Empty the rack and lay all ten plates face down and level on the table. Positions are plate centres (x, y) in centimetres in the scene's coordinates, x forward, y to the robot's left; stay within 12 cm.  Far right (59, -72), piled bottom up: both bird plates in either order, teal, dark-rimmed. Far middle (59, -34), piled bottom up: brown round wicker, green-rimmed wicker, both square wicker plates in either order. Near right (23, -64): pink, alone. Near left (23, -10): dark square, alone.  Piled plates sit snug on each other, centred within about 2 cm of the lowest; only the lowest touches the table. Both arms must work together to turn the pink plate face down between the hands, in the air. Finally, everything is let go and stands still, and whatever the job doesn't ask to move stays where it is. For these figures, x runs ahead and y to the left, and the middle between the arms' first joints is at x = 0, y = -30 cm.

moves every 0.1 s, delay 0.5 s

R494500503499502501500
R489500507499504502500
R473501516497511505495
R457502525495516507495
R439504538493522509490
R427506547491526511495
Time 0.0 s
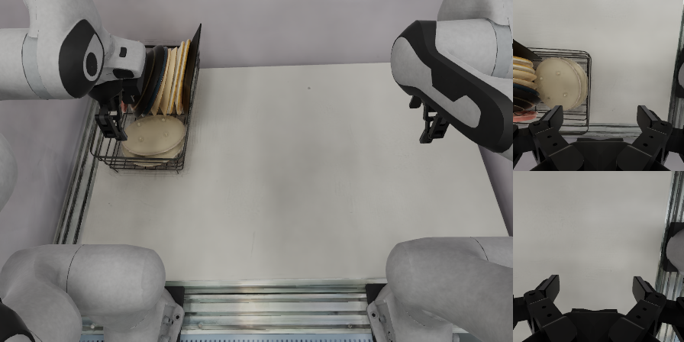C561 R579670367502600495502495400085e579581253 L428666370499600502500502400085e427583250

R420507554489529512491
R418509556488530513495
R417509557488530514490
R418508557489530514494
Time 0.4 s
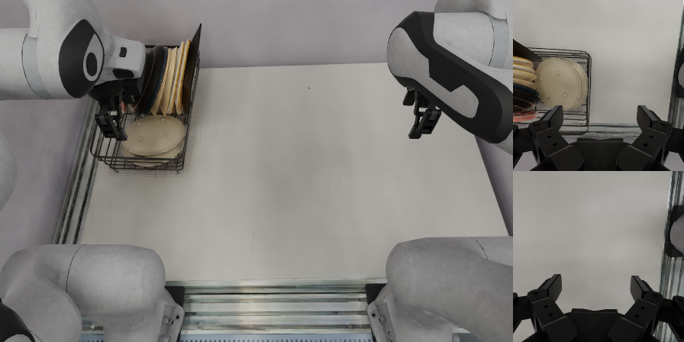C561 R573669370496600495491494401080e579580256 L428666370499600502500502400085e427583250

R418507556489531514490
R418506555490531514495
R417505554490531514490
R417505554490531514494
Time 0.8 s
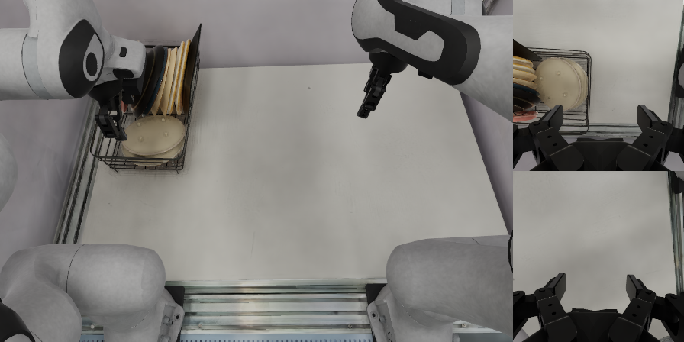C561 R550669383481598491464484408070e577575273 L428666370499600502500502400085e427583250

R417505553490531514490
R416505554490531514495
R416506554490530514490
R416506554490530514495
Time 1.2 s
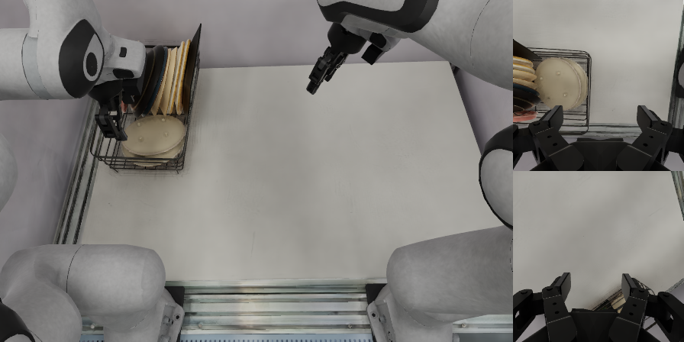C561 R524670400462592492438468428060e574575294 L428666370499600502500502400085e427583250

R419506553490529514491
R422506552490529514500
R432505545492525513493
R441505540493521511500
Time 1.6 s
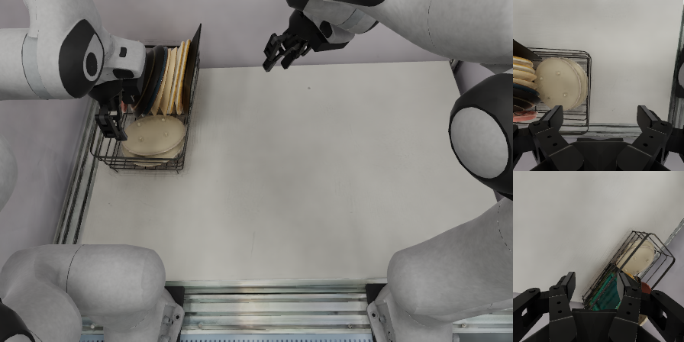C561 R503670413450586498425456450049e571577306 L428666370499600502500502400085e427583250

R456504530495515509500
R468503523496511507500
R481502515497507505500
R488502509498504503500
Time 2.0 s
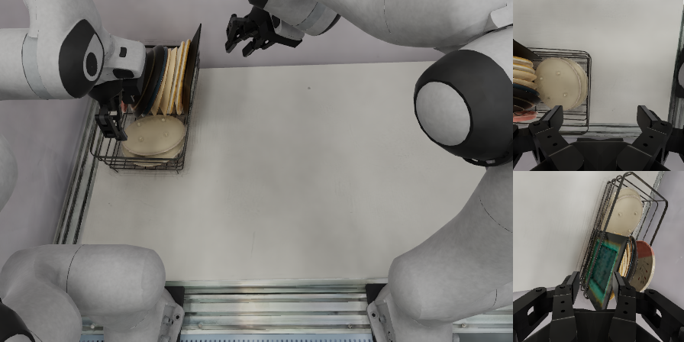C561 R481670426440579508421443478040e566582320 L428666370499600502500502400085e427583250

R492501505498503502500
R493501504499502502500
R494502503
R494503502
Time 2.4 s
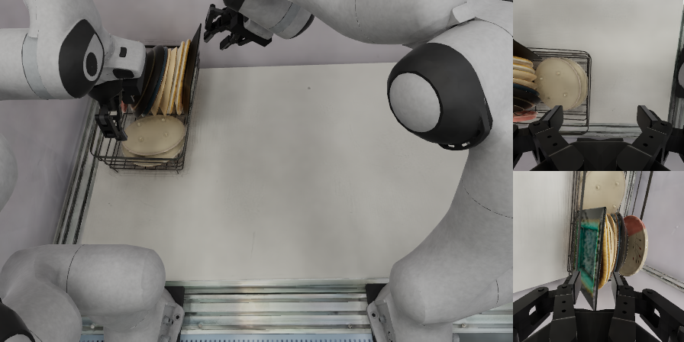C561 R469671434436575514423436492037e561587327 L428666370499600502500502400085e427583250

R494503502
R495503502
R496502502
R498500501
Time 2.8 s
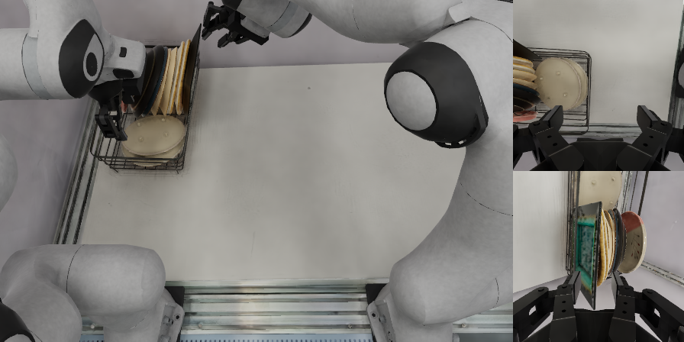C561 R468671435435575515424435494037e561588328 L428666370499600502500502400085e427583250

hold
hold
hold
hold
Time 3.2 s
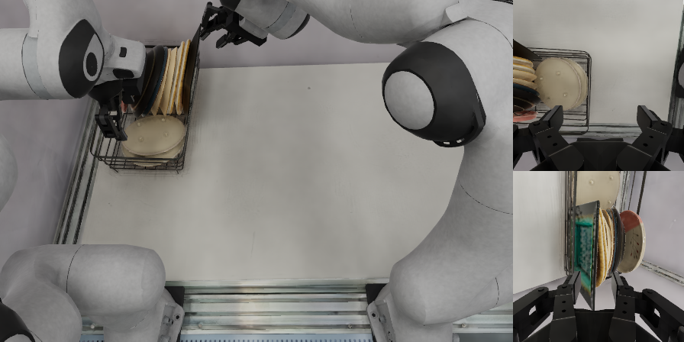C561 R467672436435574515424435495037e560588329 L428666370499600502500502400085e427583250

hold
hold
hold
hold
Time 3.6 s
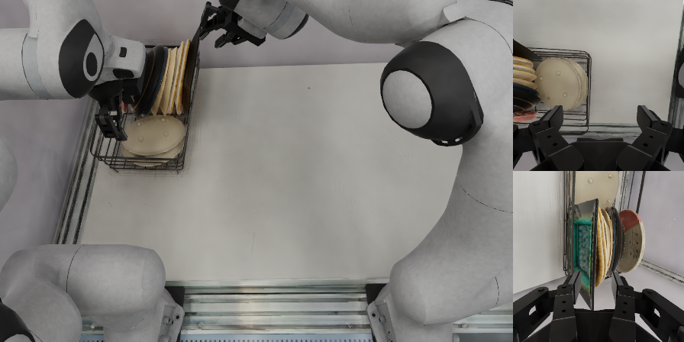C561 R466672436434574515425434495037e560589330 L428666370499600502500502400085e427583250

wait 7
R498504500
R494509500
R488517502
R483525504
R479532506
R476535509
R475534512
R474532514
R476528515
R478524515
R482519513
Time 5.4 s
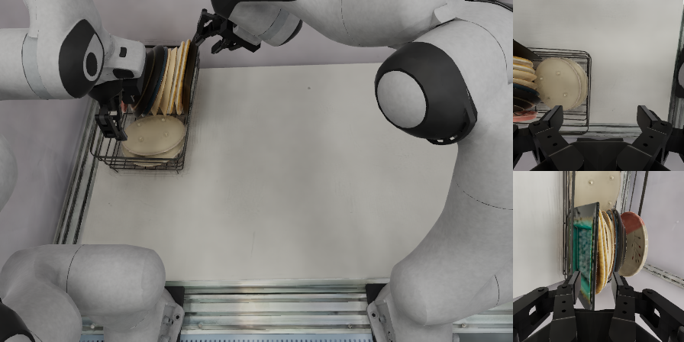C561 R463677435435574515424435495037e558591332 L428666370499600502500502400085e427583250

R486515512
R490510511
R493507510
R495505509501499499463
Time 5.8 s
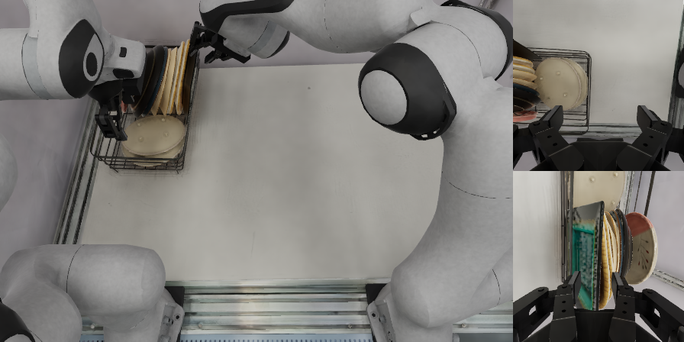C561 R457685436435575515424435496037e555595336 L428666370499600502500502400085e427583250

R495504508501499499463
R496505507501499499464
R496506506501499499479
R498505505500499499492
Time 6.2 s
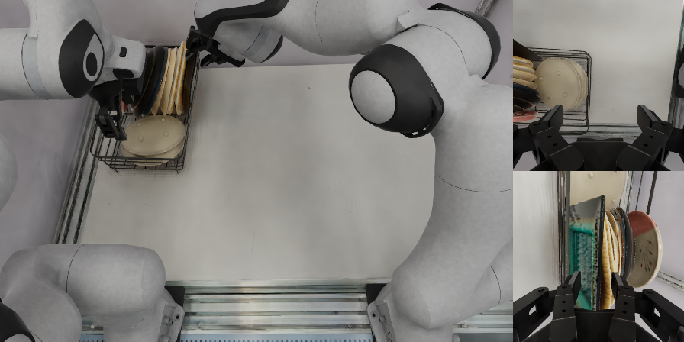C561 R454689437435574515425434496037e553598339 L428666370499600502500502400085e427583250

R498505504501498499492
R498505503501498499492
R498505503
R498505503
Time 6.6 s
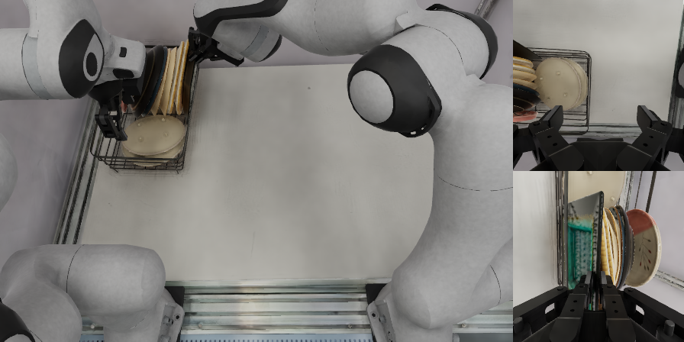C561 R454688438434574515425434497008e553599339 L428666370499600502500502400085e427583250

R498505503
R498505503
R498505503
R498505503
R498505503
R498505503
R498505502
R498505502
R498505502
R498505502
R499499501
R501494500
R503483499
R506472497
R510454494
R514435491
R519418488
R521409486
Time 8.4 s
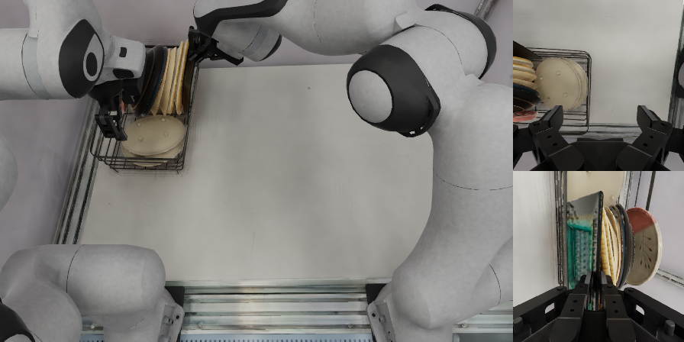C561 R454689438435574515425434497008e553599339 L428666370499600502500502400085e427583250

R529411481
R535418476
R551438467500499501492
R565455460500499502492
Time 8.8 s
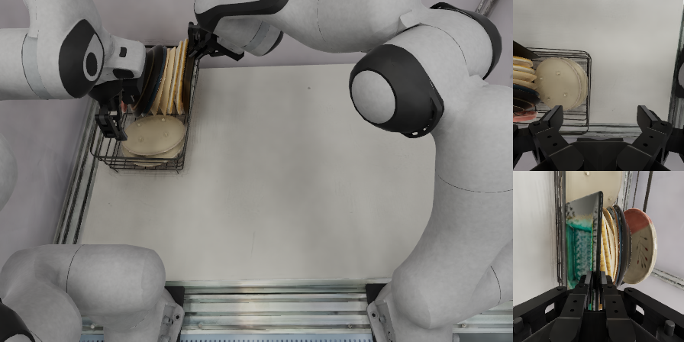C561 R455683438435575514424435497008e554597337 L428666370499600502500502400085e427583250

R573471444498498507492
R576479431498496512492
R575484418498495516492 L499501505499503502500
R573485412498495518492 L499502509499507504500
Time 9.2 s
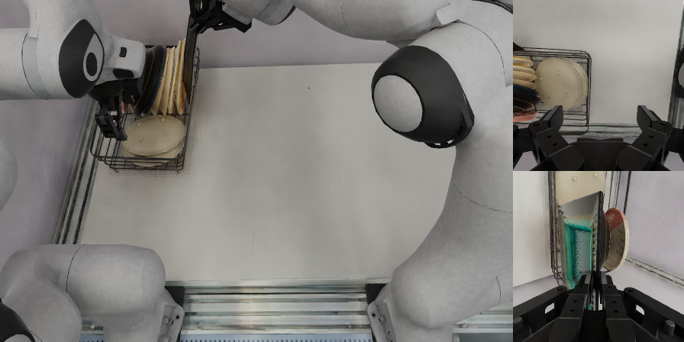C561 R461661437434574515425434495008e559588328 L428666370499600502500502400085e427583250

R572484409498495519492 L497505521497515508495
R570482409499496520492 L495509532496523513495
R567481409499496522492 L495513543494528516490
R564481410499496523492 L496516549492531518495
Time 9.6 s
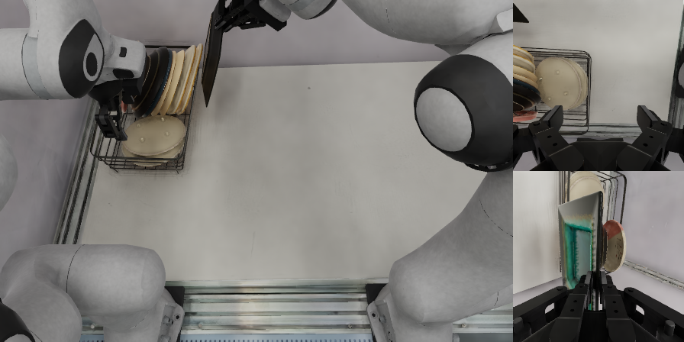C561 R478655426429570511430429496008e567580314 L428666370499600502500502400085e427583250

R553489408499496525492 L497517552491532518492
R541497408499496527492 L497517553491533518500
R514513413500497526492 L496516553492533518492
R491527419500498525492 L496515552492533518495
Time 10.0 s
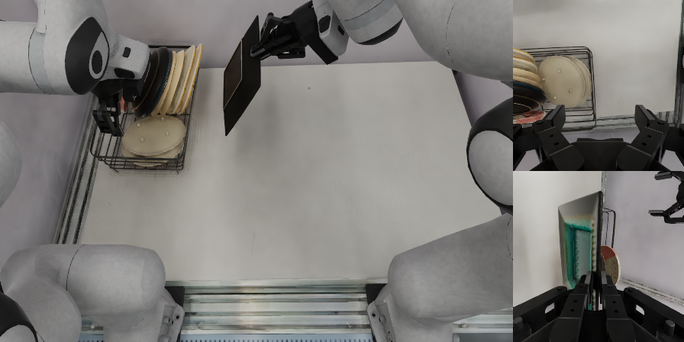C561 R501656401417556502444417496008e575575293 L426666374490599502483500401080e427581256

R466538432500498521492 L496514551493532518491
R451543443500498519492 L496514551493532518500
R440546453500498516492 L497514551493532517492
R436550462500498515492 L497514550492532517500
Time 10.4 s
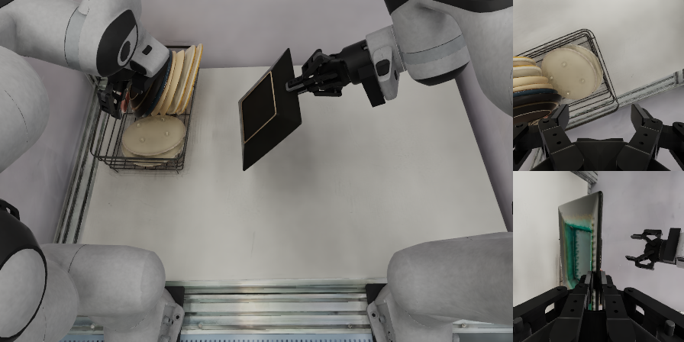C561 R515658380409541495459409498008e580574279 L424669386474597501458490410072e428577269

R436555468500498513492 L497514550492533517492
R436558472499498513492 L497515550493533518500
R439557476499499513492 L497515550493532517492
R440553480499499513492 L498515550493532517500
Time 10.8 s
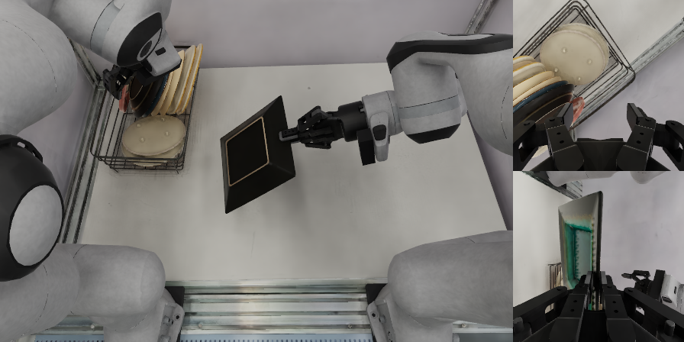C561 R508673360403525493475403499008e581575279 L422672399458590506435474429063e429575283

R449545489500500512492 L498514548493530516493
R457538497500501511492 L498514546493529516500
R469524504501502509492 L498512537494522512495
R478512508502503508492 L498510529495517509500
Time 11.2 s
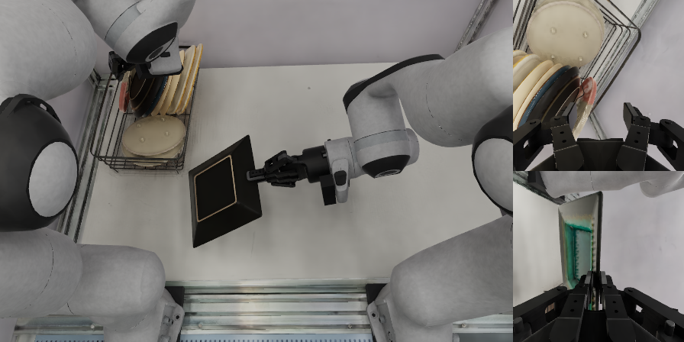C561 R490691347402517489483401499008e573576300 L420675412446582517422458454055e430575294

R486498508502504508492 L497507520497511505500
R490487507503503507492 L497504514498507503500
R493481504503503507492 L496503510499504502500
R495480503503503506492 L497503508499503501500
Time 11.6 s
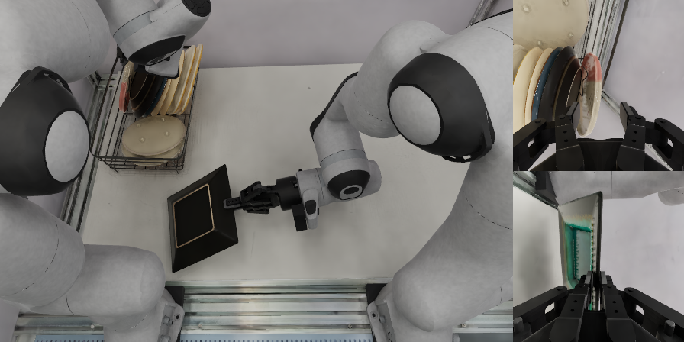C561 R477709340402512485488401502008e560585323 L420678424439574530420443481047e431577303

R495481502502503506492 L497503508
R496481502502503506492 L497503508
R497482501502502505492 L497504507
R499486499502501504492 L498504505
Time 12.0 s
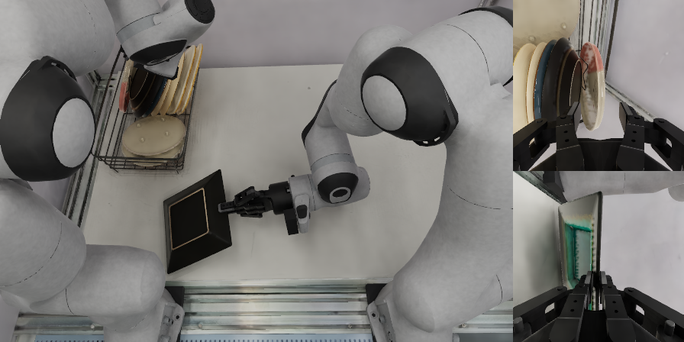C561 R473715341402510486489401502008e555592332 L420679428439572533422438490046e431577307

R501490499 L499503503
R503494498
R504497499
R503499499 L501498499
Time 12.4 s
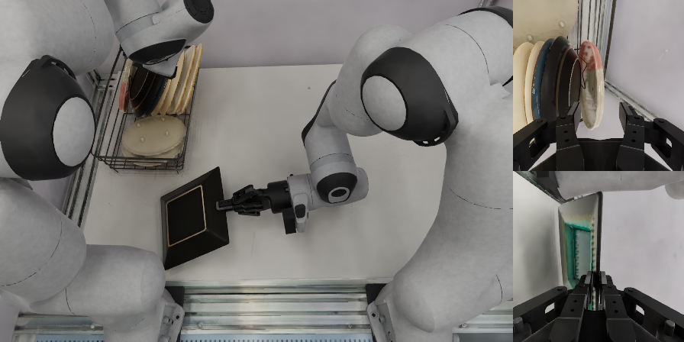C561 R472714342401508487492400501008e555592332 L419679429439571534422438492046e431578307

R502500500 L501498499
L501499499
R501501502 L501499498
R500501502 L501499498
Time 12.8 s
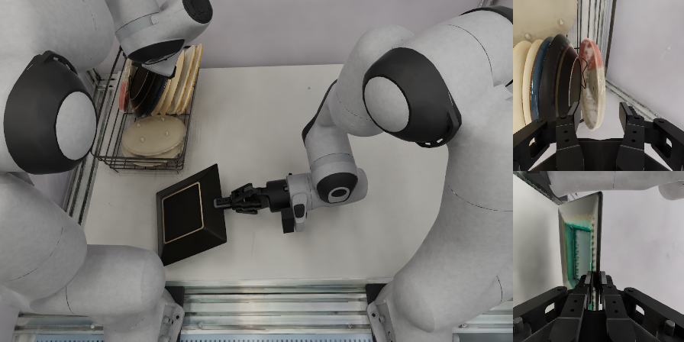C561 R471711342401505488495400500008e556591331 L419681430439572534422437493046e430578309

L501499498
L501499498
L501499498
L501499498
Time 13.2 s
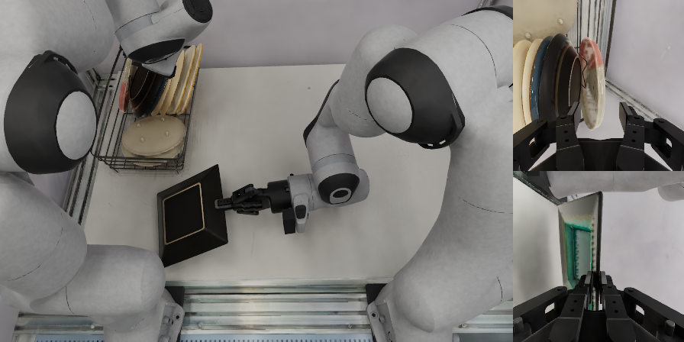C561 R472710342401505488495400500008e556590330 L419680431439572534422437493046e430578309

L501499498
L501499498
L500499498
hold
L500499498
L500499498
R500505500500501499492 L500499498
R500510499 L500499498
R500516497501503499492 L500499498
R500523496501504499492 L500499498
R500524495501503499492
R500523495
R499518497
R498514501 L499500498
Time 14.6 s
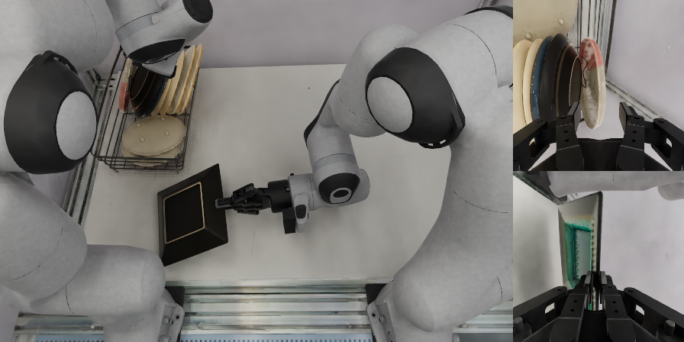C561 R472711342401505489495400499008e556591331 L419680431439572534422437493046e430578309

R499512503500501498514
R501511504500501495506
R504513503501501492512
R506517502501500488500
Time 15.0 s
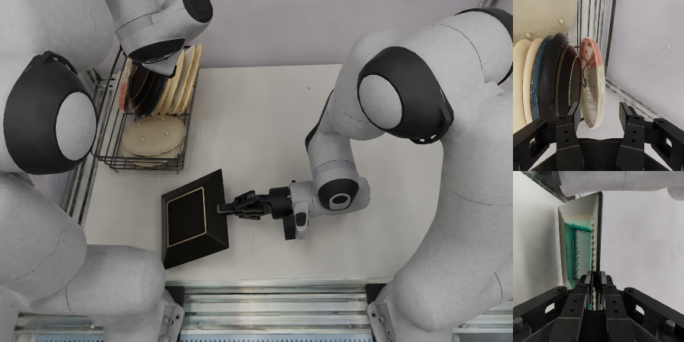C561 R473716340401507491494400498008e555594334 L419680431439571534422437493046e430578309

R508521501502500484512
R508523500502500481507
R507522498502499480512
R506522496501499480506
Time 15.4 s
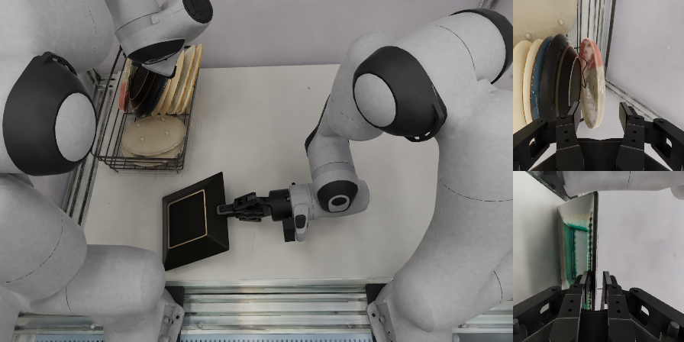C561 R473718341401507492493400498016e554595335 L419680430439571534422437493046e430578308

R506522496500499480512
R506523496500500480506
R505523496500500480512 L496505502
R504523497500500481506 L492510504
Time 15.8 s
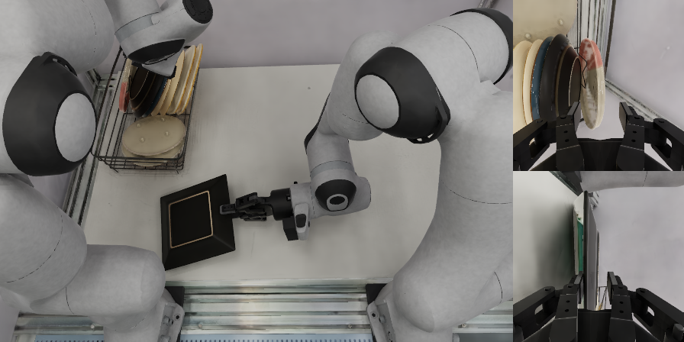C561 R474723342402517493483402496027e554594334 L419680430439571534422437493046e430578308

R503522498500500483509 L485518508
R503521499500500484500 L480525512
R503519500499500487500 L478531517501500500500
R504518500499501488500 L477537520
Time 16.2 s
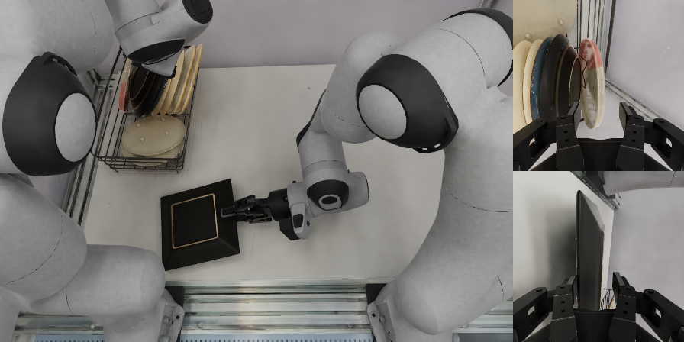C561 R475728342406532494468405494039e553591329 L419680430439571534422437493046e430578308

R507514501499501491500 L480537521
R511512501499501492500 L483534522
R516511502499501493500 L488527522
R522510502499501493500 L491521522
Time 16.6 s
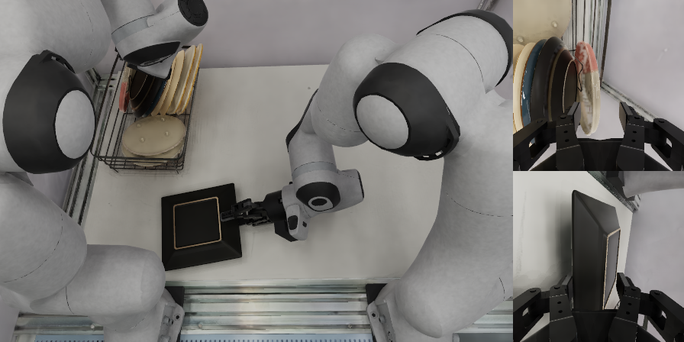C561 R475733341411545494456411492048e551590327 L414682430438571534423436493046e430578310

R527510503499501494500 L496515520
R531509503499501494500 L498511518
R531508503499500494500 L500509517
R529506502499499495500 L500509516
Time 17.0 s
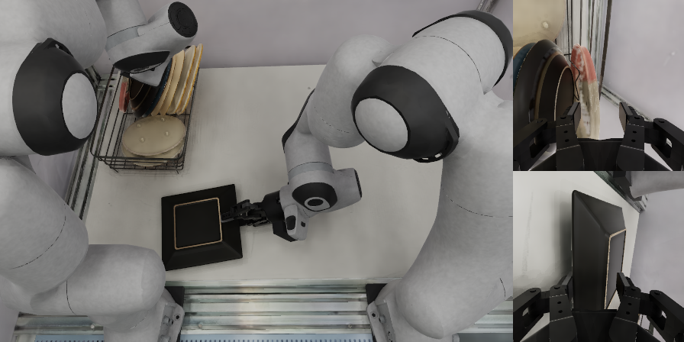C561 R476734341412547494454412492048e550590327 L408691431438571533423436493046e429580315

R523504500499499496500 L500509516502500499460
R518502499499499496500 L500509516502500499460
R515502498499499496500 L499509514502500499460
R515503497499499496500 L499508510501500499470
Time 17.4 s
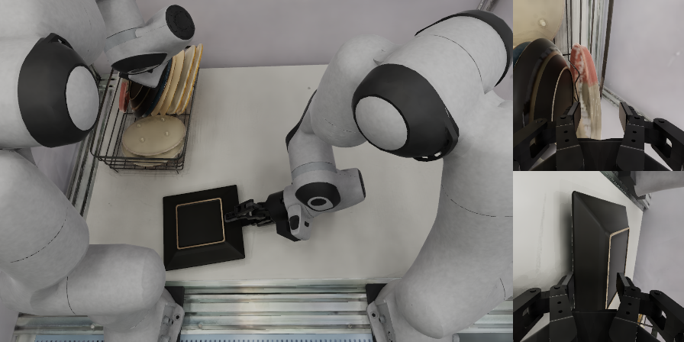C561 R479735342413548495452413493048e551590327 L407692432438571533423436493046e428581317

R515505496499499496500 L499505506501500499485
R515505496499499496500 L501503501500500500488
R513505497499499496500 L501503500499500500488
R509504498499500496500 L502503499499500500488
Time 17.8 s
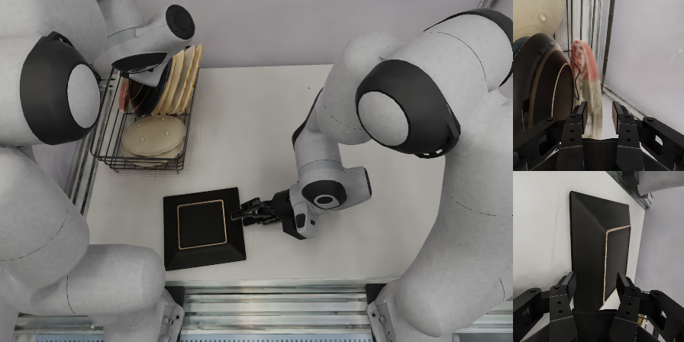C561 R482735343413548495452413493048e552590327 L407693435438571534423436492015e428581318

R504502499 L502503499
L502503498
L502503498
R498501499 L502503498
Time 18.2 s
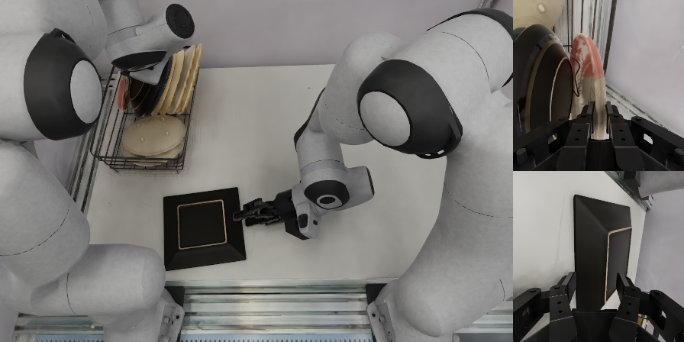C561 R484736342413549494451413493048e553590327 L407693437438570535423437491012e428582320

R498501499 L502503498
L501503498
R499501501 L501503498
R499501502 L501503498
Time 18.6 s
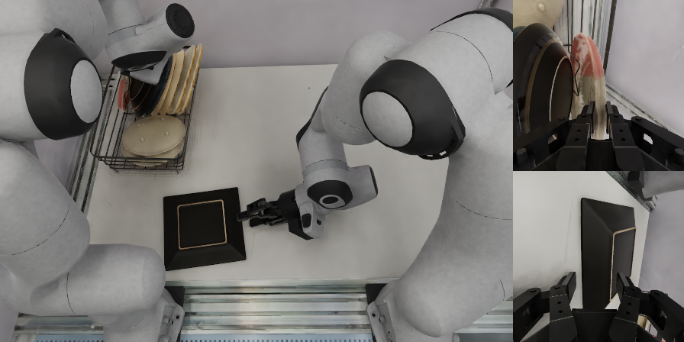C561 R486736342415552494449414494048e553589326 L407693437438570535423437491012e428582320

R499501502 L501503498
R499501502 L501503498
R499501502 L501503498
R499501502 L501503498
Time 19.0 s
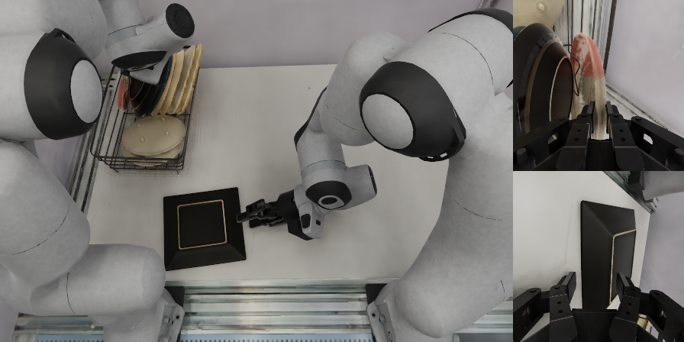C561 R486736342415552494448415493048e553589326 L407693437438570535423437491012e428582320

R499501502 L501503498
R499501502 L501503498
R499501502 L501503498
R499501502 L501503498
R499501502 L501503498
L501503498
R499501499 L501503498
R500502498 L501503498
R500502498 L501503498
R500502498 L501503498
R500502498 L501503498
R500502499 L501503498
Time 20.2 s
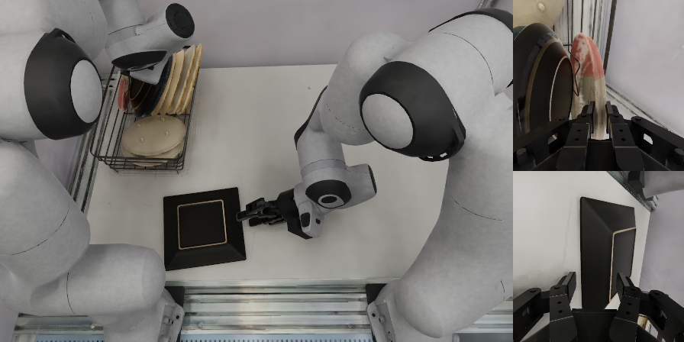C561 R485736342415552494448415494048e553589325 L407693437438570535423437491012e428582320

R500502499 L501503498
L501503498
L501503498
L501503498
R501495499 L502497498
R501489500 L503492498
R504471500 L504481498
R506454500 L505471497
R512434507 L507453497
R518420512 L509435497
R527416528502498498500 L511418495
R536419542502499496500 L512408492
R542425553502501495500 L514406489
R544432558501502495500 L515408487
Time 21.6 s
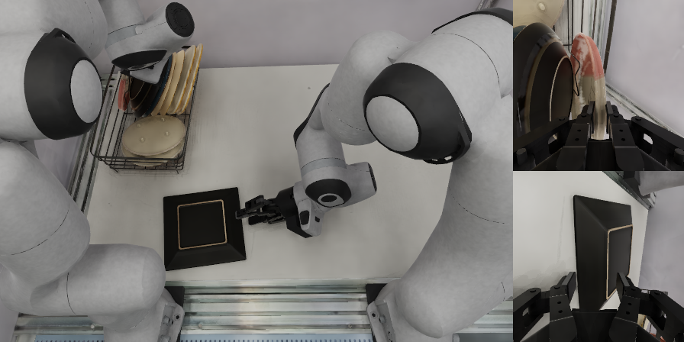C561 R485733343415552494448415496048e555586322 L407692437438571534423437491012e428582320

R542437559501501495500 L525413485501501500490
R539440560500501495500 L531416483502501500490
R536441560499500496500 L546432475510504500490
R535441559499500496500 L557445468518506500490
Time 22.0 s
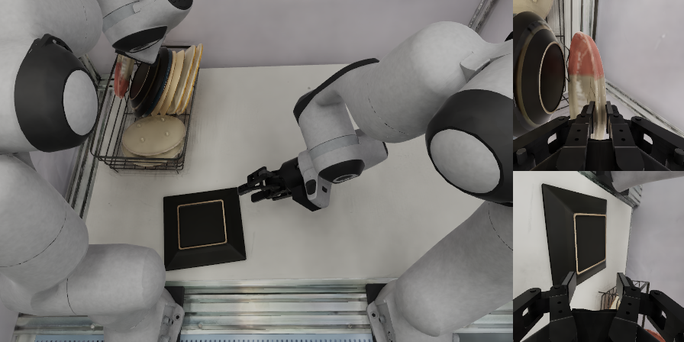C561 R489712353416554492446416496048e566577305 L408677439438571534423437491012e429580314

R535441559499499495500 L564462459525508500490
R534441558498499495500 L564473453530509501490
R531439557498499494500 L561481449532510501490
R528438557498499494500 L558483447532509500490
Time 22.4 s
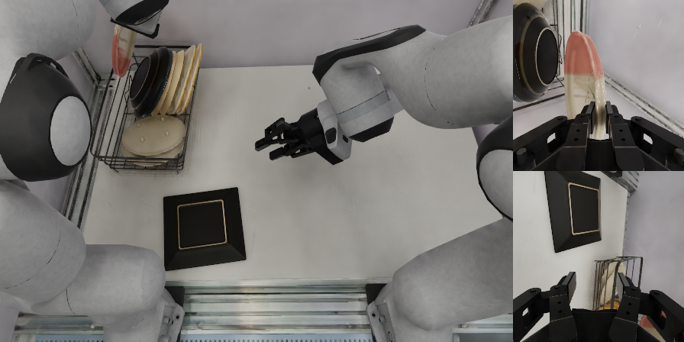C561 R500694372419559494442419497048e575574295 L415656440439570537423437490012e430577305

R521437557498499493500 L555481449532509500490
R516437557497499493500 L553479452532509501490
R508436555497498493500 L552478456532509501490
R503434553496498492500 L551477458532507501490
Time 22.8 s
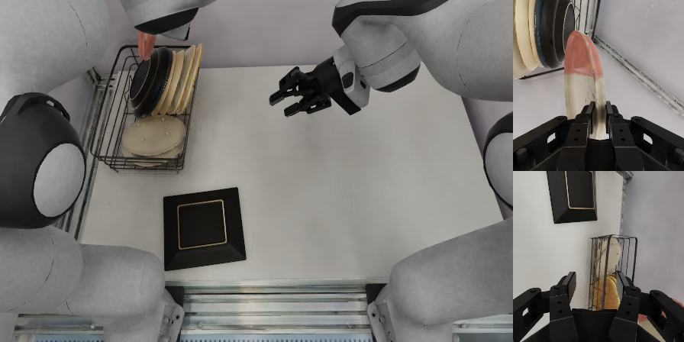C561 R509676390421562494438421498048e577574295 L436648435443559557421441482012e432575294

R497432550496498492500 L549477460532506502490
R493430548497499491500 L549476462532505502490
R491432545497499491500 L545478466530505502490
R489434541498499491500 L541480472528505502490
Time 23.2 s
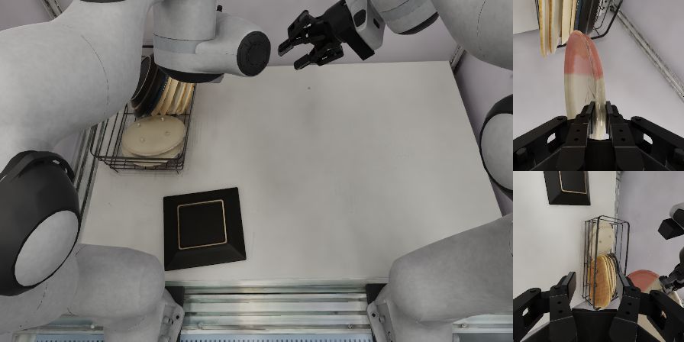C561 R513656407424565495435424500048e577575298 L457649425451540577418449475012e434575284

R490444535498499492500 L529482481522503502490
R493453531498499492500 L518484487517501502490
R498468524498500493500 L505484493512499502490
R502478518499500494500 L498481497510498502490
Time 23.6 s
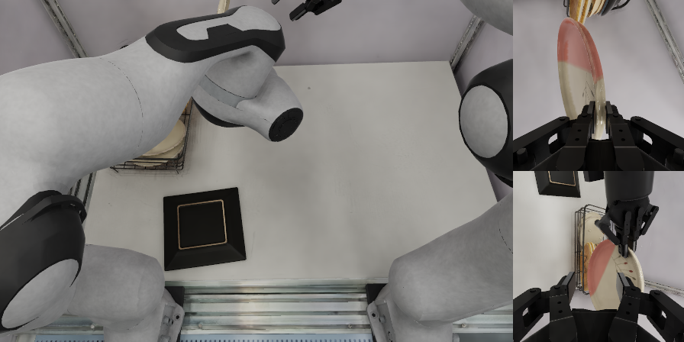C561 R510634421427568493432427502048e575577307 L476649415459518589415458469011e437576281

R506489511499500494500 L495478498508498502490
R509494505500500495500 L495476498508498502490
R511496502500500495500 L495476498508498502490
R511496499500500495500 L495476498507498502490
